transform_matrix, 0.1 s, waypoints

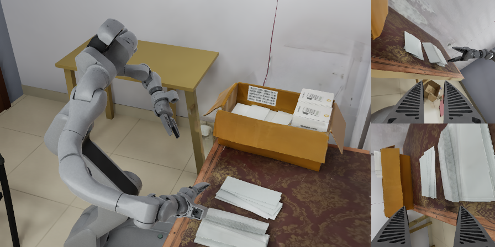R 433 -241 141, 27 77 -58, -19 -54 -82, 119. L 222 138 156, 53 -76 -37, -43 -62 66, 49. Base. Camera 642 -1395 1301, -19 80 -56, 97 23 0
right matrix: 0.942 -0.194 0.272 0.433 -0.334 -0.542 0.771 -0.241 -0.002 -0.818 -0.575 0.141; gripper: 0.119
left matrix: 0.732 -0.425 0.532 0.222 0.192 -0.621 -0.760 0.138 0.654 0.659 -0.373 0.156; gripper: 0.049
base: 0.000 0.000 0.000

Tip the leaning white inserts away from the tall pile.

right matrix: 0.944 -0.193 0.268 0.433 -0.330 -0.530 0.781 -0.241 -0.008 -0.826 -0.564 0.142
left matrix: 0.733 -0.425 0.532 0.222 0.183 -0.630 -0.755 0.138 0.656 0.651 -0.383 0.156
base: 0.012 -0.008 0.005
